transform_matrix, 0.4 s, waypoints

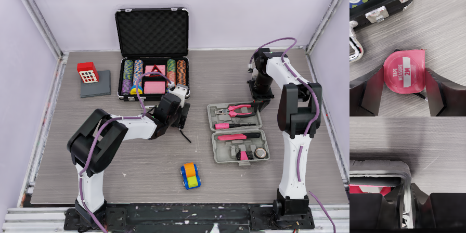R 414 -287 24, 0 0 -100, 6 -100 0, 9. L 389 36 26, 71 -29 -64, -39 -92 -1, 57. Camera -156 19 971, 49 2 -87, 0 -100 -2
right matrix: 0.998 0.062 -0.002 0.414 0.062 -0.998 -0.002 -0.287 -0.002 0.002 -1.000 0.024; gripper: 0.009
left matrix: 0.585 -0.389 0.712 0.389 -0.254 -0.921 -0.294 0.036 0.770 -0.009 -0.637 0.026; gripper: 0.057

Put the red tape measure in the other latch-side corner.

right matrix: 0.998 0.058 -0.001 0.409 0.058 -0.998 0.000 -0.277 -0.001 0.000 -1.000 0.030; gripper: 0.000
left matrix: 0.591 -0.375 0.715 0.388 -0.244 -0.927 -0.284 0.036 0.769 -0.007 -0.639 0.102; gripper: 0.046
